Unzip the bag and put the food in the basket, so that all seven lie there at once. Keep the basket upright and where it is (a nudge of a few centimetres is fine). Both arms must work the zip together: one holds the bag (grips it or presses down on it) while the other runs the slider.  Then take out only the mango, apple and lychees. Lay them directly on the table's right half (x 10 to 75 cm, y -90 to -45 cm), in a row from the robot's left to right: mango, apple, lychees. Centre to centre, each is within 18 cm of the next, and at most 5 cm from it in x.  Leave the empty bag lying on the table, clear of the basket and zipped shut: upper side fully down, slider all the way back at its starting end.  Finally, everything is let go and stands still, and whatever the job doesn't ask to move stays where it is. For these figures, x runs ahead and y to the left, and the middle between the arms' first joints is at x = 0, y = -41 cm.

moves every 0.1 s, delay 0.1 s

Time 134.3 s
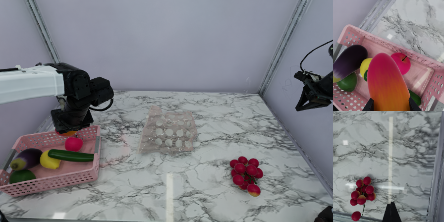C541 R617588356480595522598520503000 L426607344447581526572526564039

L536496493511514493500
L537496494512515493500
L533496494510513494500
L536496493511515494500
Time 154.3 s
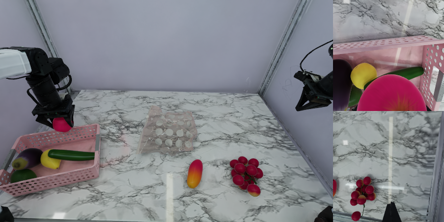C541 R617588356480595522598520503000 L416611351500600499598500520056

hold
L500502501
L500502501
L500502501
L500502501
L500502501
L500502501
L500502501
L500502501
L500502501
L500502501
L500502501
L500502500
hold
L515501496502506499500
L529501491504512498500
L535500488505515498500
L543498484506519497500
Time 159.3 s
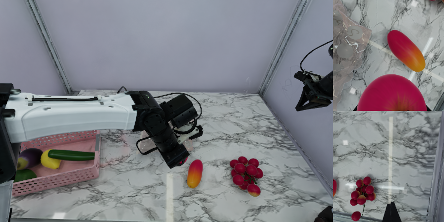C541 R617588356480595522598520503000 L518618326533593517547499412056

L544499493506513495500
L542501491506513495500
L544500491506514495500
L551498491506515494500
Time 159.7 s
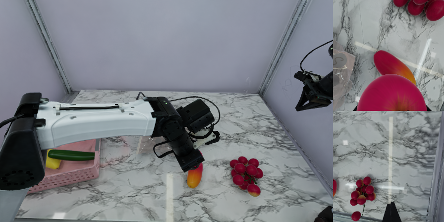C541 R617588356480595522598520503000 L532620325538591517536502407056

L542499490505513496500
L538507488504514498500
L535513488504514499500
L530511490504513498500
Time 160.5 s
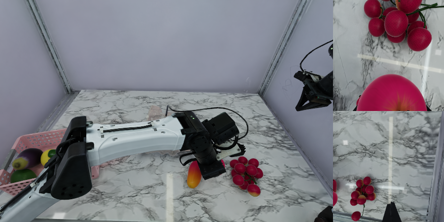C541 R617588356480595522598520503000 L548630324541590516520508402056

L517514495501503495500
L516513495501503494500
L513518495501503496500
L509520493500503498500
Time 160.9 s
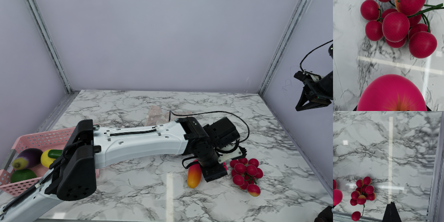C541 R617588356480595522598520503000 L551633324544588517520509402056

L508518493500503498500
L507516492500503498500
L507515492500503498500
L507514493500503498500
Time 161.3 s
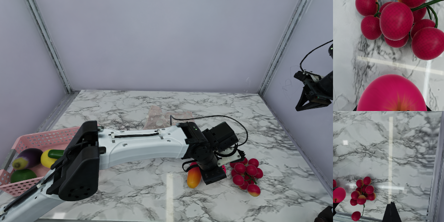C541 R617588356480595522598520503000 L551636324544588517520509402056

L507514493500503498500
L506516492500503498500
L505515492500503499500
L505512492500503499500
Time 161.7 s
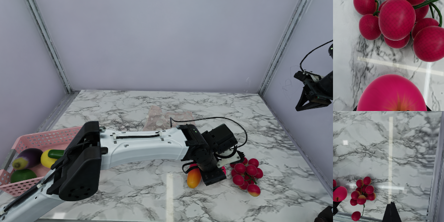C541 R617588356480595522598520503000 L552638325544588517520509402056

L506507492500503498500
L507505492500503498500
L506506492500503498500
L505505492500503499500
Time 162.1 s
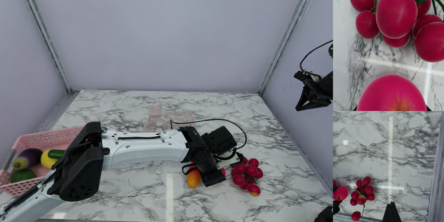C541 R617588356480595522598520503000 L552640324545588517519509402056

L503504494
L502502497
L500502499
L499502500
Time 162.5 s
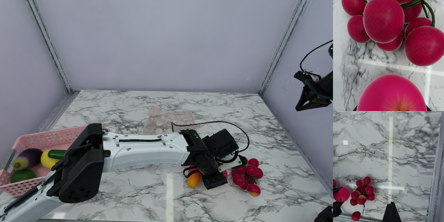C541 R617588356480595522598520503000 L553640323546587516517509402056

L499502500
L499502500
L499502500
L499501500
hold
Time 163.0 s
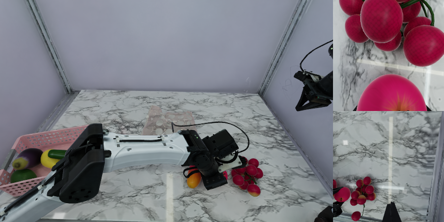C541 R617588356480595522598520503000 L553641322546587516517509402056

hold
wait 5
L499500501499500500524
L499499501499500500524
L499499501500500500518
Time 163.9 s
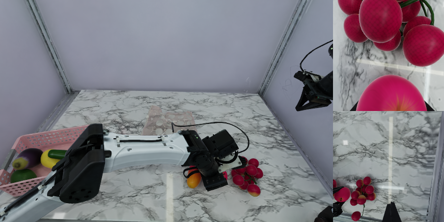C541 R617588356480595522598520503000 L553641322546588515517508402070

L499498501
L500497501
L500497502
L496486500
L492474499
L488463497
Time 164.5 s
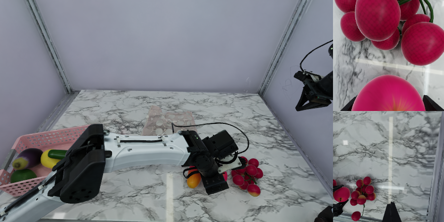C541 R617588356480595522598520503000 L553642322545588514517508402079

L485449496
L482433495501499497500
L478425493502500496500
L470423490502500497500
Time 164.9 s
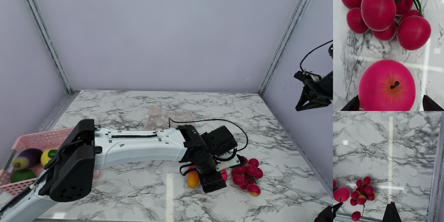C541 R617588356480595522598520503000 L549634320543589514516507402079

L464426488
L472446491
L482466495
L490485497
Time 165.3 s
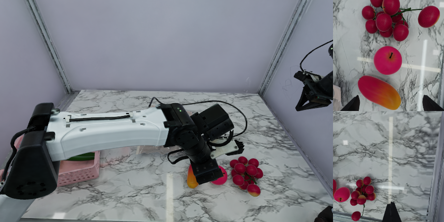C541 R617588356480595522598520503000 L542615318546587515517508402079

L492497498
L495495499
L498490501
L501488501501500497500
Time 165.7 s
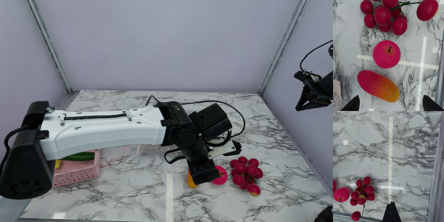C541 R617588356480595522598520503000 L539616317543589514516507402079

L502488502501500497500
L502491501
L502497501
L502500501
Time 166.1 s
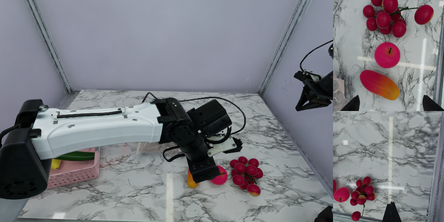C541 R617588356480595522598520503000 L539613317545588514516508402079

L502500501
L502500501
L502500501
L502500501
L502500501
L502500501
L502500501
L502500501
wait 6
L501502501
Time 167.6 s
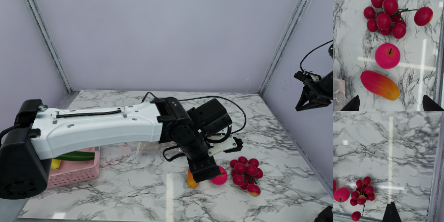C541 R617588356480595522598520503000 L539612317546588515516508402079

L500502501
L500503500
L500503500
L500503500
L500503500
L500503500
L500503500
L500503500
L499503500
L500503500
hold
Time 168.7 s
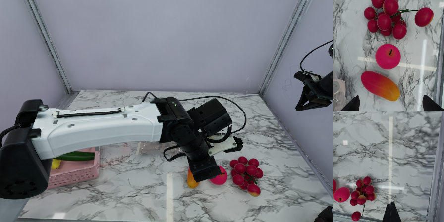C541 R617588356480595522598520503000 L540612317546588515516508402079

done
